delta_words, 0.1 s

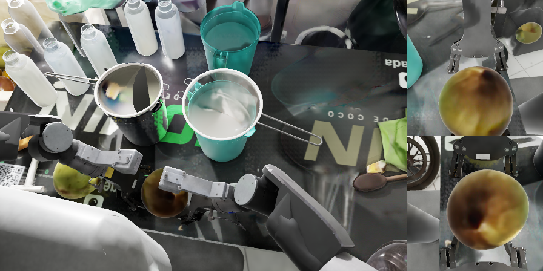R -88 826 212, -59 79 16, 26 0 97, 70. L -187 825 242, 59 79 -17, -27 0 -96, 70. Camera 864, -5 90 42, 100 6 0

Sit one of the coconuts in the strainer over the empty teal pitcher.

R left 11 up 37 away 3 tipaway 1 tipleft 2 close 1 L right 16 up 40 near 4 tipnear 1 cw 1 tipright 2 close 1
